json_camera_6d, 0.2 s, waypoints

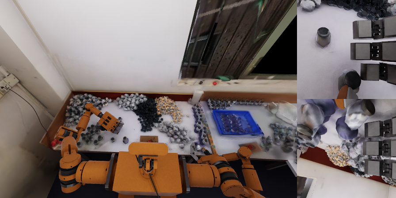R 450 433 1079, 12 -57 81, 87 45 19, 50, tips -135 -49 134, -151 -109 132, -127 -136 129, -104 -162 116. L -329 279 1164, -8 27 96, 98 -16 12, 19, tips -132 65 124, -129 100 116, -90 112 117, -67 137 107. Camera 1133, 1 -65 -76
{"right": {"position": [0.450, 0.433, 1.079], "rotation": [0.476, -0.682, -0.555, 0.870, 0.455, 0.188], "gripper": 0.050, "thumb": [-0.135, -0.049, 0.134], "index": [-0.151, -0.109, 0.132], "middle": [-0.127, -0.136, 0.129], "ring": [-0.104, -0.162, 0.116]}, "left": {"position": [-0.329, 0.279, 1.164], "rotation": [-0.185, -0.951, 0.250, 0.980, -0.159, 0.121], "gripper": 0.019, "thumb": [-0.132, 0.065, 0.124], "index": [-0.129, 0.100, 0.116], "middle": [-0.090, 0.112, 0.117], "ring": [-0.067, 0.137, 0.107]}}

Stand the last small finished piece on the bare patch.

{"right": {"position": [0.448, 0.432, 1.079], "rotation": [0.475, -0.682, -0.555, 0.871, 0.455, 0.187], "gripper": 0.038, "thumb": [-0.135, -0.051, 0.133], "index": [-0.142, -0.102, 0.130], "middle": [-0.114, -0.125, 0.127], "ring": [-0.092, -0.150, 0.114]}, "left": {"position": [-0.327, 0.294, 1.179], "rotation": [-0.178, -0.951, 0.253, 0.981, -0.150, 0.126], "gripper": 0.019, "thumb": [-0.132, 0.065, 0.124], "index": [-0.129, 0.100, 0.117], "middle": [-0.091, 0.113, 0.118], "ring": [-0.068, 0.137, 0.107]}}
